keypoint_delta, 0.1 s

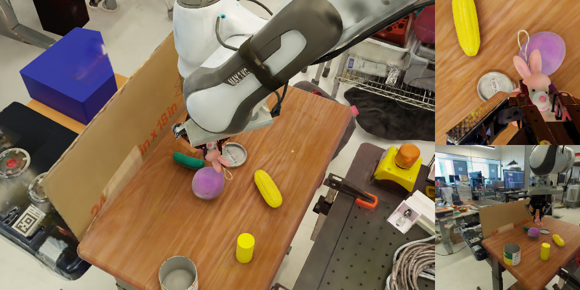R -12 705 552, 3 100 0, -94 3 -33, 25. Camera 797, 0 78 63, 100 0 0

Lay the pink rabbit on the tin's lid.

R514504517466502497518500505
